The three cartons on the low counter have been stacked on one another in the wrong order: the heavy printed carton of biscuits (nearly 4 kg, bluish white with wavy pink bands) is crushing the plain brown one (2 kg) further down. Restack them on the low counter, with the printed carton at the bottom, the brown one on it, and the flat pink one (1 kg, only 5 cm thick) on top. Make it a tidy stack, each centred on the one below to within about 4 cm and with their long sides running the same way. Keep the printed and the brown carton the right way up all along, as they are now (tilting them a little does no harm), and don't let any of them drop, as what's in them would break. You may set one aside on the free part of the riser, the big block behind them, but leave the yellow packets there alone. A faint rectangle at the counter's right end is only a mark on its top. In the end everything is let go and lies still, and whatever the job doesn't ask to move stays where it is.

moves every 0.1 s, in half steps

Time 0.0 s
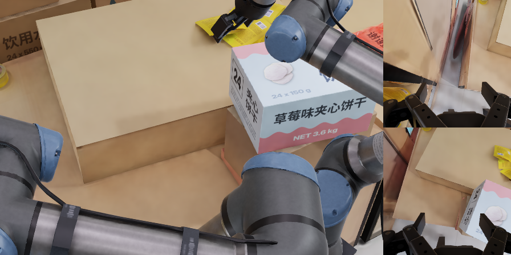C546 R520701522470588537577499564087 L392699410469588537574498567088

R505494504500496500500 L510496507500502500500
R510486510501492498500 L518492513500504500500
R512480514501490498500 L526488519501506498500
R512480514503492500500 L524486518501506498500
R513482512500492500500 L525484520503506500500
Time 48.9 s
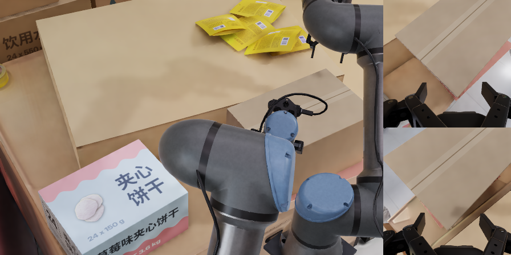C546 R607796608485586451404499528087 L556796519509582557596509472088

R506502502 L506502502
R506502502 L504502501
R506500502 L504502501
R506500502 L504502501
R506500502500500497500 L506502502
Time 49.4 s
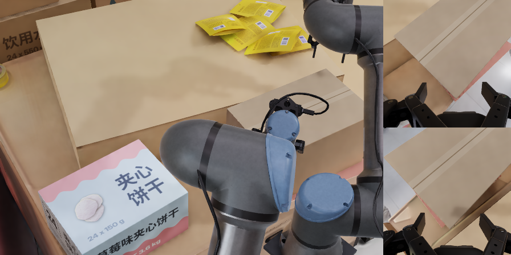C546 R609796608485586451404499528087 L556796520509582557596509472088

R506500502 L506502502
R503500502 L506500502
hold
hold
hold
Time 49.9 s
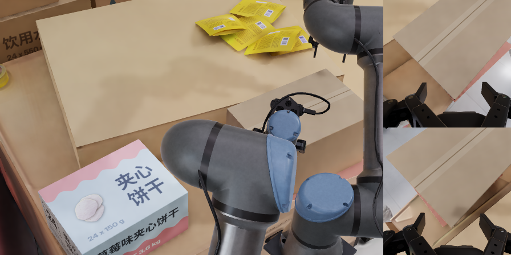C546 R609796609486586451404500528087 L557796520509582557596509472088

hold
R498512499 L500514500
R498524499497500500500 L500524500
R498534499 L500532503
R497534500496500502500 L502532501
R496532499496498502500 L502532501
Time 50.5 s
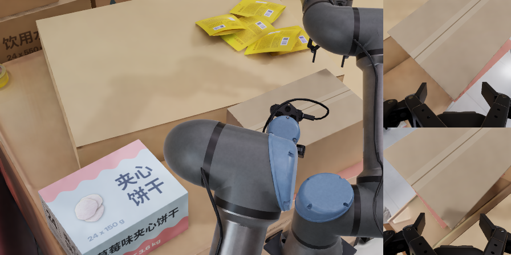C546 R609801608486585450404500528087 L557802520509582557596509472088

R497534498 L502530501
R498526499 L500526503
R498526499 L500526503
R498526499497500500500 L500524503
R497528498 L499526502
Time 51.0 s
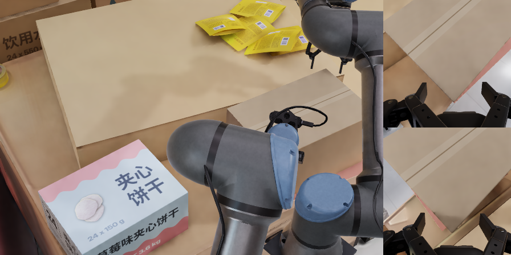C546 R609808608485584448404500527087 L557808521509582557596509472088

R498526499 L499524502
R498522499 L500522503
R500520497 L500520503
R500518497 L500516503
R498518499 L499514502
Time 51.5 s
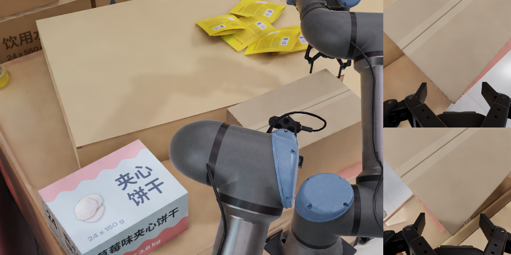C546 R608812608485584448404500527087 L558813521509582557596509472088

R498516499 L499514502
R498514499 L499512502
R498512499 L499512502
R498510499 L500508503
R498506496 L501504506
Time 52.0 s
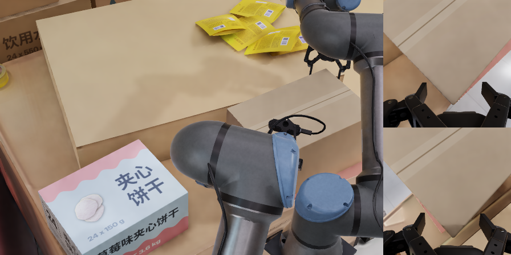C546 R608815608485584448404500527087 L558815521509582557596509472088

R498504493 L501500508
R496502492 L501498508
R496496495 L501500506
R495496496 L501498506502498501500
R497496498 L501500506
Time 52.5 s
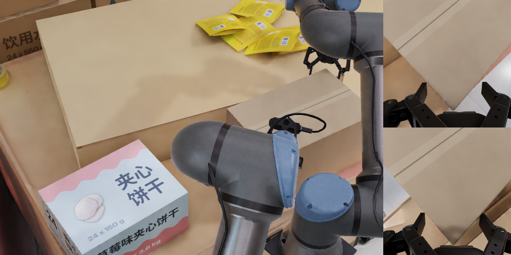C546 R608816606485584447404500527087 L558815523509582557596509473088

R496498495 L501498506
R498496496 L502500504
R498496496499500502500 L502500504
R497496498 L502500507
R496496495 L502498507
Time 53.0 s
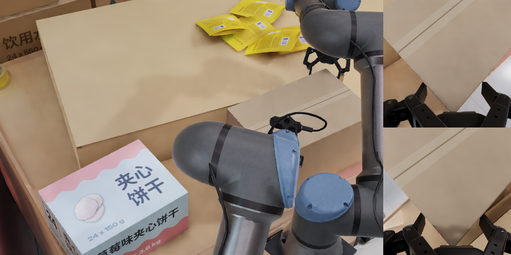C546 R607816605485583447404500527087 L558815524508581557596509473088

R496500495 L502498507
R496498495 L504496505
R496498495 L504496505
R495498494 L504496505
R495498496 L502498504
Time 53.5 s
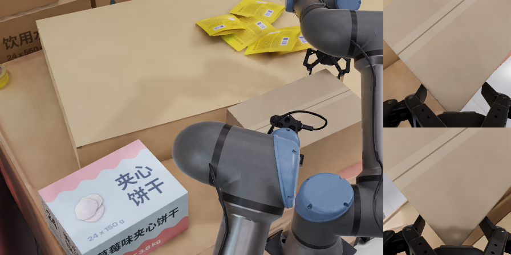C546 R607816604485584447404500527087 L559815525508582557596509473088

R497496498 L502498504
R497496498 L503498502
R497496498 L502498501
R497496498
R496498499 L502496501
R496498499 L502496501
R496496499 L502496501
R497496498 L502496504
R495494496 L504494505
R495494496 L505492506502502497500
R494494495 L506488509
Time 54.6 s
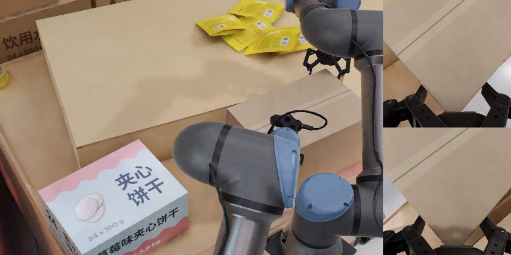C546 R607816604485584447404500527087 L559815525508582557596509473088

R494486498 L507480508
R492478497 L505472506
R491462496 L502454504
R488452493 L500442503
R475446490 L488436496
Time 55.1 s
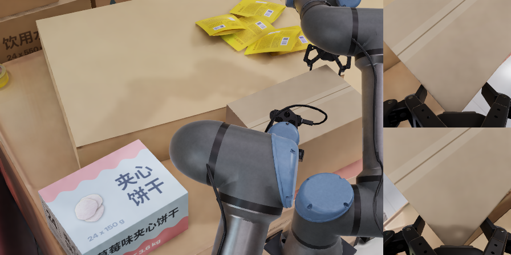C546 R607810603485584447404500527088 L558809525508582557596509473088

R463446486 L476438492
R450450481 L465442487503498500500
R448452479 L461446486
R445456477499498502500 L459448485
R447456478 L458446487
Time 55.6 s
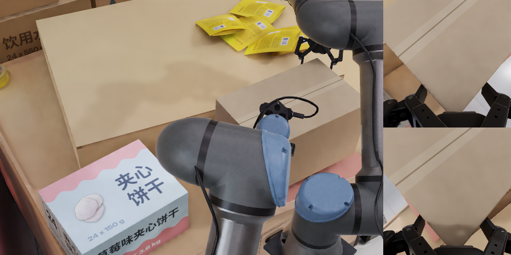C546 R597800600486584447403500526088 L549799521507582557596509474088

R447456478 L459448485
R447454478 L459448485
R447454478 L460450483
R447456478 L459448485
R445456477500498500500 L459448485504498498500
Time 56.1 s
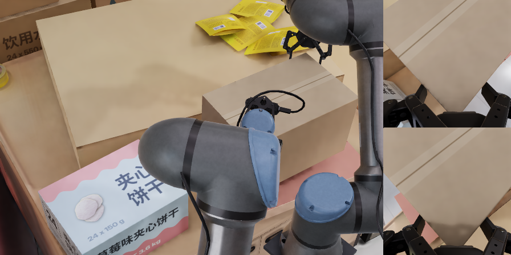C546 R586791596486584447403500525088 L539790516507582557596509475088

R445456477 L459450485
R447454478 L460450483
R447456478 L459448485
R448456477 L459450482
R446456476 L457452484
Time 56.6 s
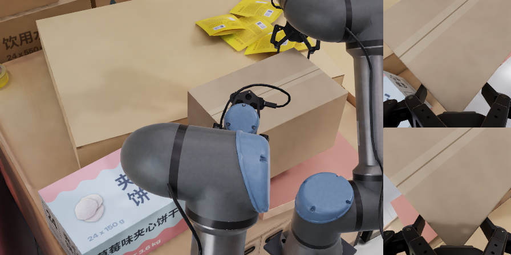C546 R575782591487584447403500525088 L529781512507581558597509476088

R454464479 L465460487
R461472482499498502500 L474468491
R467480484 L480472493501500498500
R469480485 L480474493
R466480485 L479474492
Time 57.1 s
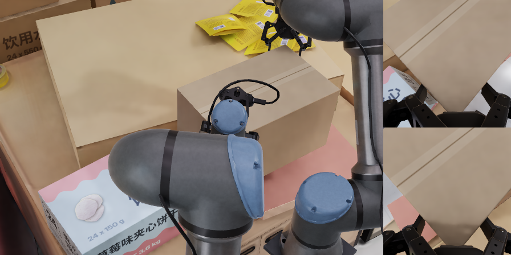C546 R568777589487584447403500523088 L522776509507582557597509476088

R466480485 L479476492
R465482484 L477476491
R467484484 L479478492
R465484484 L477480491503500500500
R465486484 L477482491
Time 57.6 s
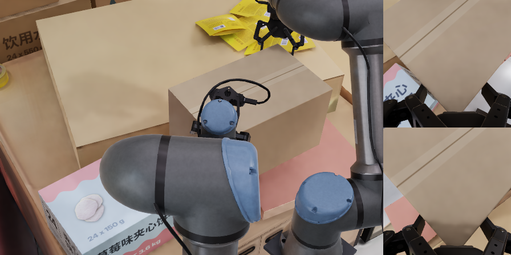C546 R561775586487584447403500523088 L516774506506582557597509477088

R463486483 L476482492
R465488484 L476482492
R465488484499498502500 L476482492
R463490483 L477484491
R463490483 L477486491
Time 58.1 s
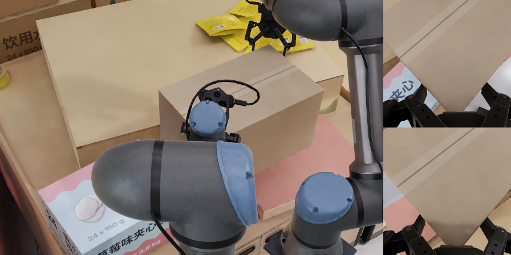C546 R555773583488584447403500522088 L509772503506582557597509477088

R463490486 L477486491503500500500
R463492486 L477486491
R465494484 L476488492
R463494483 L476490492
R463494483 L476488492
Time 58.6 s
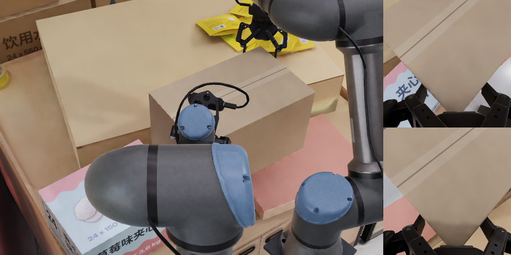C546 R548773581488584447403500522088 L503772500506582557597509477088

R462494485 L476488492
R463494483 L476488492504500498500
R463494483500498500500 L476488492
R463494483 L477488491
R465496484 L476488492
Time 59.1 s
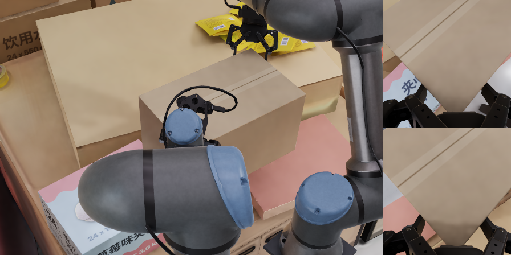C546 R541773578489584447402500521088 L497772497506582557597509478088

R465496484 L476490492
R463494483 L476490492503500500500
R463494483 L476490492
R463494483 L476488492
R463496483 L476490492
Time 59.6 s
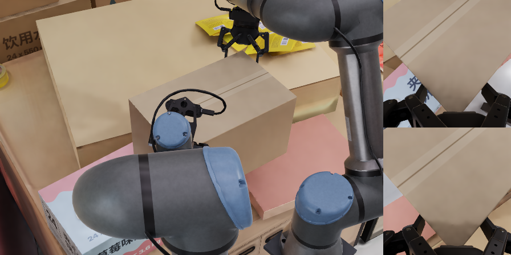C546 R534773576489584447402500521088 L490772495505582557597509479088

R463494483 L477490491
R463494483 L477492491
R463494483499498502500 L477490491504500501500
R463494483 L477490491
R463494483 L476488492
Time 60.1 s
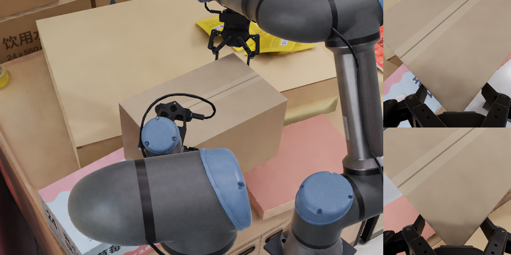C546 R527773573489584447402500520088 L484772492504582558597509480088

R463494483 L475490494
R463494483 L476490492
R463494483 L477492491
R461494482 L475490490
R463496483 L477492491
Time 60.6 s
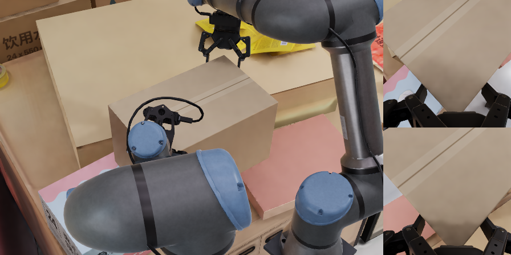C546 R520773570490584447402500520088 L477772489504582558597510480088

R463496483 L477492491501500498500
R465494484 L479492492
R463494483499498502500 L477492491
R463494483 L476490492
R461494482 L476492492
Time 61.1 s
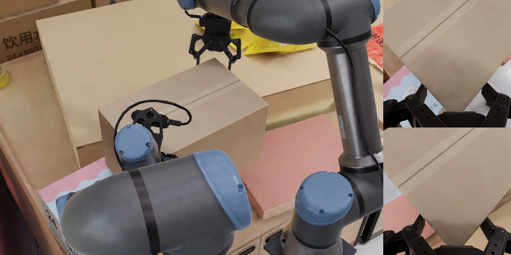C546 R513773568490584447402500519088 L471772486504582557598509480088

R463494483 L476492492
R461494482 L477492491
R463494483 L477490491503500500500
R463494483 L477492491
R464494481 L477492491
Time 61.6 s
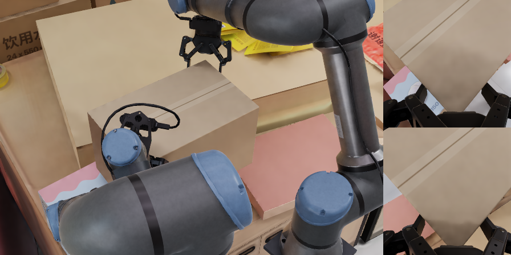C546 R506773565490584447402500519088 L464772483504582557598509481088

R463494483 L477492491
R463494483 L477492491
R463494483499498502500 L477492491
R461496482 L476492492
R461496482 L476492492
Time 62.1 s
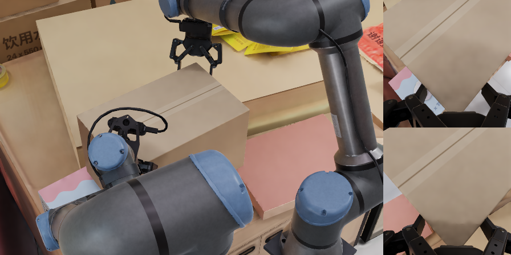C546 R499773562491584447402500518088 L458772480503582557598509481088

R463496483 L476492492503500500500
R463496483 L479492492
R463496483 L479492492
R461498482 L477494491
R461496482 L477494491
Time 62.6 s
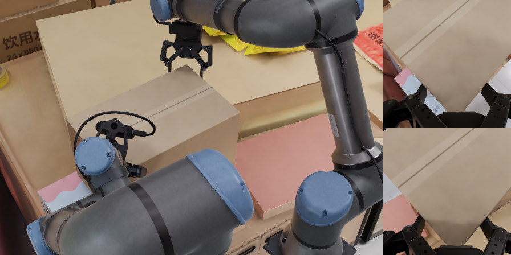C546 R492773560491584447402500518088 L451772478503582557598509482088

R461496482 L477494491
R461496482 L477492491
R461496482499498502500 L477492491503500500500
R463496483 L479492492
R463496483 L479492492
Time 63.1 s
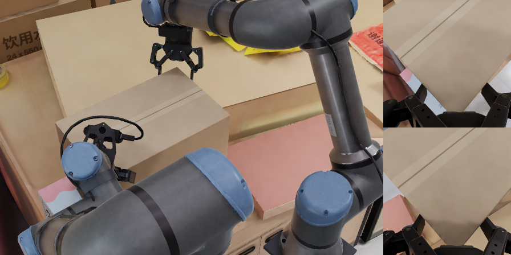C546 R486773557491584447401500517088 L445772475503582557598509483088

R463496483 L476492492
R461496482 L476494492
R461496482 L476494492
R461496482 L477494491
R460496483 L477492491
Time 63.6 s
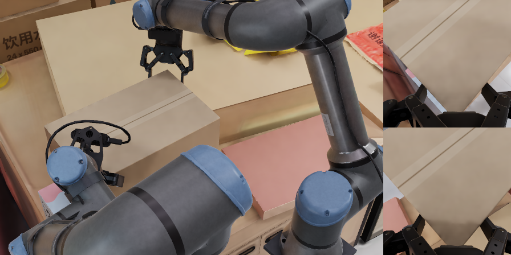C546 R479773554491584447401500517088 L438772472503582557598509483088

R460496483 L479494492503500500500
R463496483499498502500 L479494492
R463496483 L479494492
R461496482 L476492492
R461496482 L476492492
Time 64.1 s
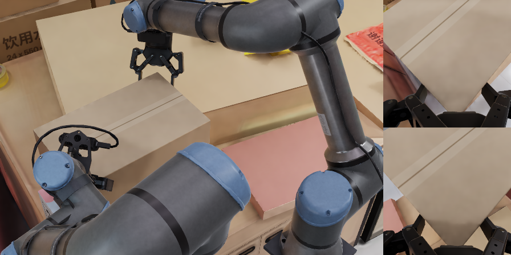C546 R472773552492584447401500516088 L432772469502582557598509484088

R461496482 L476492492
R461496482 L478494494
R463498483 L478494494
R466498482 L479494495504500501500
R466498482 L481494496
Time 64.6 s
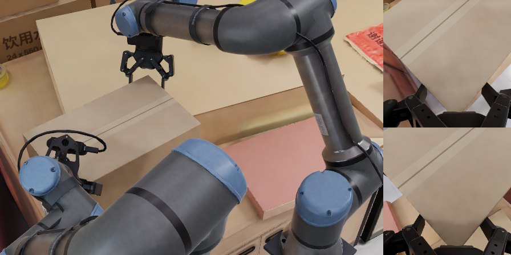C546 R465773549492584447401500516088 L426772466502582557598509484088

R471496486 L485494497
R477502488 L490502500
R481508489 L494506501
R483512490499498502500 L496512502
R484512488 L499508502
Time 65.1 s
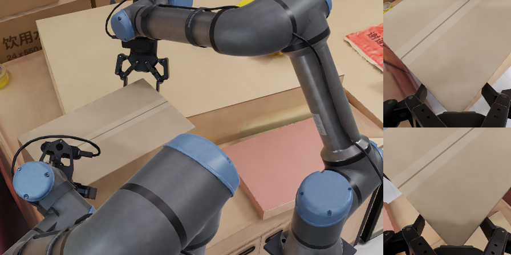C546 R462775548492584447401500516088 L423774465502582558598509485088

R485510489 L499508502
R487508491 L500506503
R487508491 L500506503
R490504490 L500502503
R490504490 L502502504
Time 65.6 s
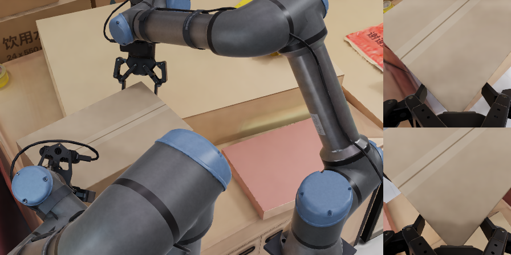C546 R461778548492584447401500515088 L422777464502582558598509484088

R491504491 L504502505
R493506492 L505504506
R493506492 L505504506
R493506492 L506504505
R495504494 L508500503
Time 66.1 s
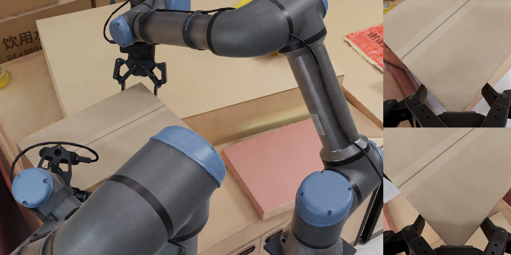C546 R461779548492584447401500515088 L422778465501581558598510485088

R495504494 L509500501
R495504494 L509502501
R496504495 L509502501
R496504495 L507504500
R496506495 L507504500
R495506496 L507506500
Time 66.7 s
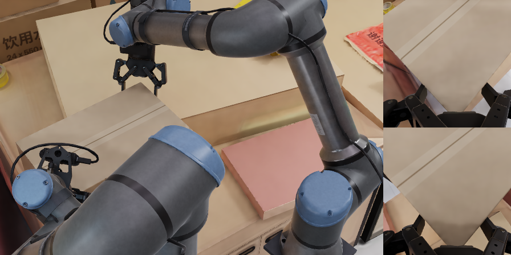C546 R460779548492584447401500515088 L422778464501581559598510484088

R495504496 L507504500
R498504496 L508504499
R498502496 L510504497
R498504496 L508504496
R498506496 L507504498
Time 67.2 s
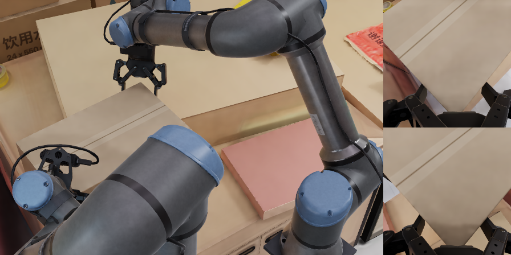C546 R460780548492584447401500515088 L422779464501581559598510484088

R498504496 L506504499
R500502497 L507502500
L506502499
L506502499
R500500500 L500500500
hold
R502500501 L498498499
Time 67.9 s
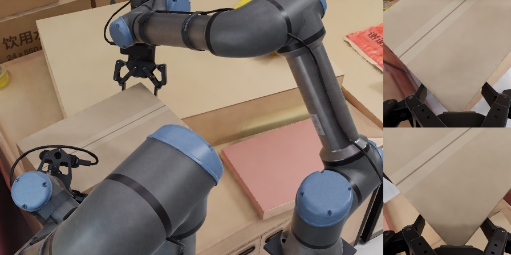C546 R461780548492584446401500515088 L422779464502581558598509484088

L500498497
L498498496
hold
hold
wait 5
R499496512 L500500490499498502500
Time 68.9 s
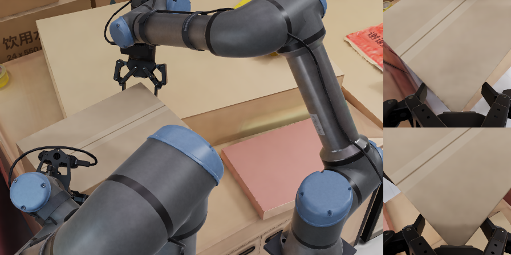C546 R461780548492584446401500515087 L422779463502581559598509484088

R498494523 L501500481499496502500
R496492532500498500500 L499500474497494500500
R499496522 L497500483
R503460517 L499462487
R507422515 L504424488
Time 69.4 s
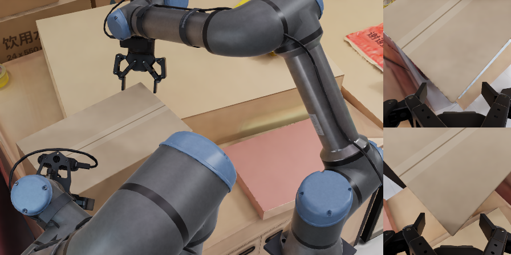C546 R460776553493584446401500514087 L422775459501582558599509486088

R515424513501504498500 L508426496
R523454509501508498500 L515462506501498498500
R528478506501510498500 L519488514
R527478507501510498500 L519486514
R525478506501510498500 L519486514500498497500
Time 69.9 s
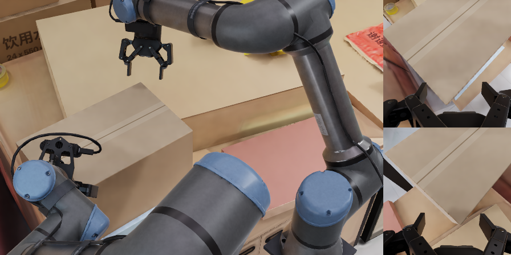C546 R465767555491584447402501519087 L425767460501581558599508487088

R525478506501510498500 L519486514
R528478506501510498500 L518486513
R524482505501508498500 L516488512
R526488504500508497500 L519492511
R528492506500508497500 L524494515501498498500
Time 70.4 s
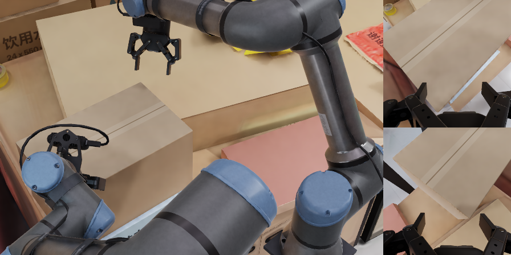C546 R471763556489585448404504527087 L430765463502581558599507488088

R532494506500510497500 L527496517
R532494506501510498500 L526498519500498497500
R532494506501510498500 L527500517
R532492506501510498500 L526498519500498497500
R532492506501512498500 L526498519
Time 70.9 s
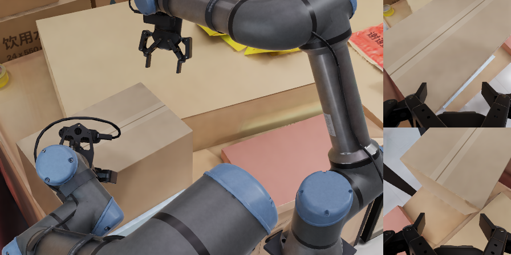C546 R478763558486585449406505534087 L437764467502581558599505489088

R532494506501510498500 L524498518502498497500
R532496506501510498500 L523498516
R531496505500510497500 L524500515
R532496506500510497500 L525502516500498497500
R532496506500510497500 L524500518
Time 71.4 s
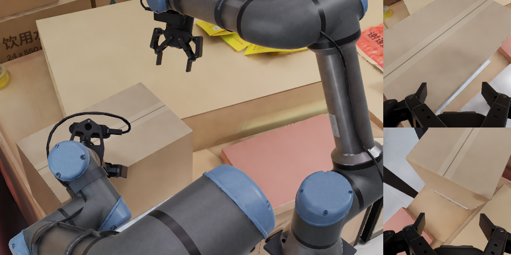C546 R486762559484585450409507542087 L442764471503580559600503491088

R532498506501510498500 L524500518
R532498506501510498500 L524500518500498497500
R532498506501510498500 L523500516
R532496506500510497500 L523500516
R532496506500510497500 L523500516
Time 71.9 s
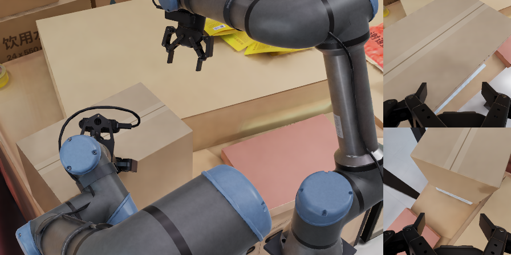C546 R493762560482585451413509549087 L448764475504580559600501492088

R532498506500510497500 L523500516501498498500
R534498505501510498500 L523500516
R532498506501510498500 L523500516
R532496506500510500500 L523502516
R532498506498510499500 L521500515500498497500
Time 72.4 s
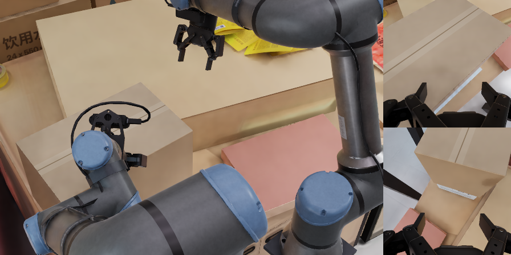C546 R500762562479586453417511555087 L453764478504580560600500492088

R532498506500510497500 L524500515
R531498505500510497500 L521500515
R531498505500510497500 L523502516
R531496505500510500500 L521500515501498498500
R532496506501510498500 L523500516
